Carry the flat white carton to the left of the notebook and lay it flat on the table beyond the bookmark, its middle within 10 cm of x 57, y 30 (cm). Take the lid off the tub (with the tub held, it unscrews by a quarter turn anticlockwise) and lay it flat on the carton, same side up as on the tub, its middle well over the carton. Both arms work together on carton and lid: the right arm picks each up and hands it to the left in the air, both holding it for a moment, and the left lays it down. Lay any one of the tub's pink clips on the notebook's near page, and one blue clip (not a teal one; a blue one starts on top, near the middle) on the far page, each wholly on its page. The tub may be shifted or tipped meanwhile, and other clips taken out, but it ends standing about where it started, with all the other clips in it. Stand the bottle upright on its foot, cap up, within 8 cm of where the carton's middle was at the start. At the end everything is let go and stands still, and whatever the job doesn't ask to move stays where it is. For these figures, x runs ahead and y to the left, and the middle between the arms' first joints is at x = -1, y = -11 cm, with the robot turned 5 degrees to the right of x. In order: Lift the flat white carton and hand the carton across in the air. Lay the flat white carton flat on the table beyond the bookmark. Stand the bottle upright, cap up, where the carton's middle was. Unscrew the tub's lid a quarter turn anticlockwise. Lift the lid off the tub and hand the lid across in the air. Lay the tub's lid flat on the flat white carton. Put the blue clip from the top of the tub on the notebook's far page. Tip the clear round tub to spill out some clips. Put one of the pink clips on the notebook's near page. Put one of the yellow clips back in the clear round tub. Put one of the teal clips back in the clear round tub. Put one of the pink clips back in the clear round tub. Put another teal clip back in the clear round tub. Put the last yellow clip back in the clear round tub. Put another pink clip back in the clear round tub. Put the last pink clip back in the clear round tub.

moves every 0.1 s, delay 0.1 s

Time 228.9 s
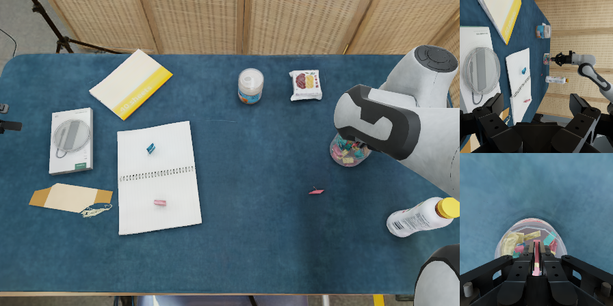C568 R586692336500600499540499408005e562561244 L372668342597526501526403501085e380608262

R503506508
R502503506
R500501504
R500499502
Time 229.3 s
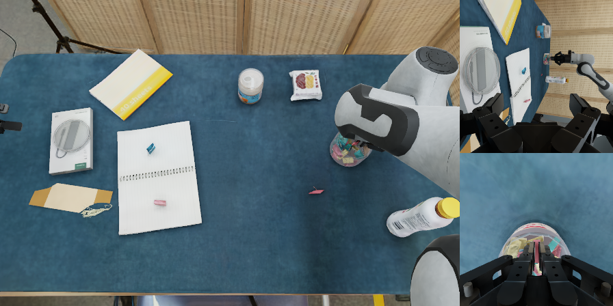C568 R586694338500600500538500408005e562563245 L372668342597526501526403501085e380608262

hold
R499498499
R499499498
R499499497
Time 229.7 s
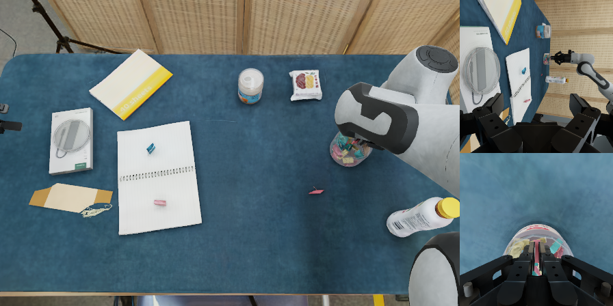C568 R586694339500600500539500408005e562563246 L372668342597526501526403501085e380608262

R499499497
R499499497
R499499497
R499499497
R499499497
R499499497499500500514
R499499497499500500512
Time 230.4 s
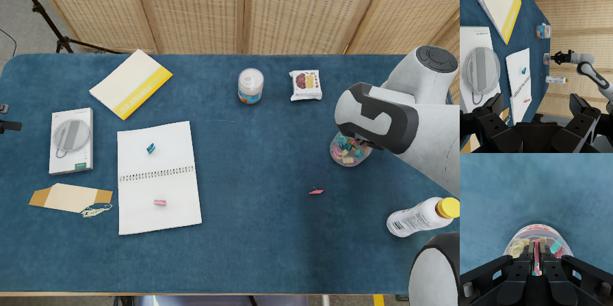C568 R586694339500600500540500408006e562563246 L372668342597526501526403501085e380608262

R499499497499500500511
R499499498
R499499498
R499499499
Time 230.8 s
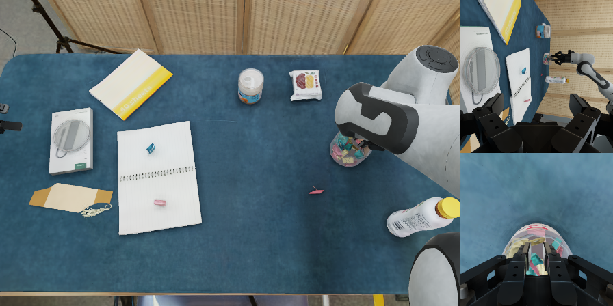C568 R586694339499600500540500408017e562563246 L372668342597526501526403501085e380608262

R500498499
hold
hold
hold
hold
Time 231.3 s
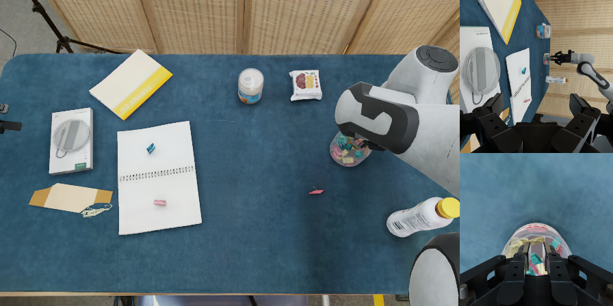C568 R586693338499600499540500408017e562563245 L372668342597526501526403501085e380608262

R499479498
R498459497
R489455488501502499500
R481458478501505499500
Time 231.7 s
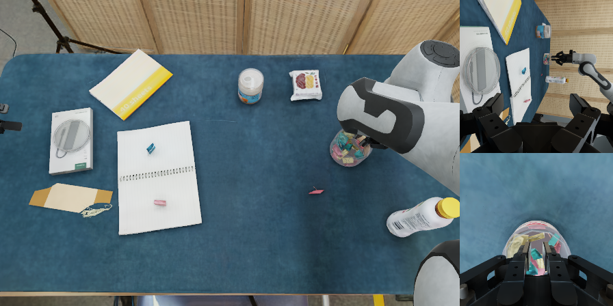C568 R585686338498600500540500408017e562560242 L372668342597526501526403501085e380608262

R473467468500507498500
R477481469499507498500
R475490466499507498527
R475496464500508497527
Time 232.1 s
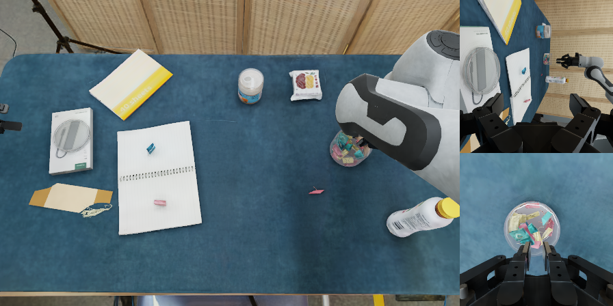C568 R577678331497600500535501406020e559553232 L372668342597526501526403501085e380608262

R473498462500508497524
R478498469501507497515
R477501470502508497507
R477504471503509497500
